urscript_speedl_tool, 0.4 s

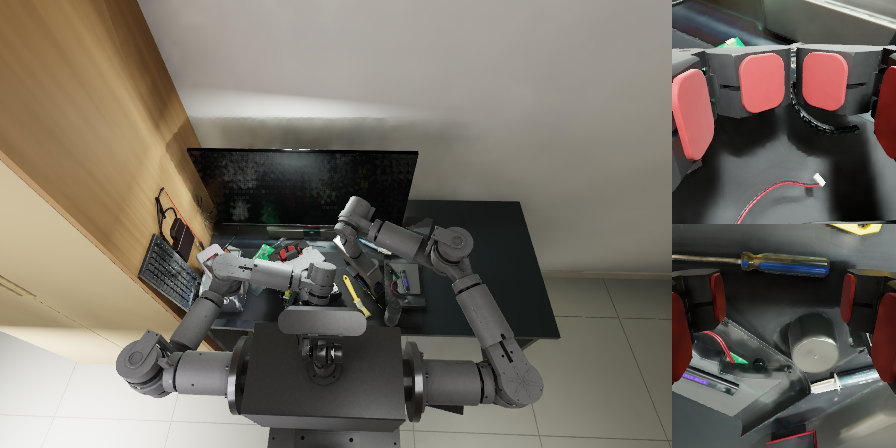R 91 1286 609, 18 97 14, -63 0 78, 106. L -226 1260 732, -35 61 71, 91 3 42, 1. Camera 1320, -2 83 56, 100 2 0

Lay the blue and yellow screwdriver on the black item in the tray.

speedl(in_tool([0.004, 0.002, 0.013, 0.00, -0.01, 0.00]), a=5) # right
rq_move(0) # right
speedl(in_tool([0.000, 0.000, 0.000, 0.00, 0.00, 0.00]), a=5) # left
rq_move(255) # left
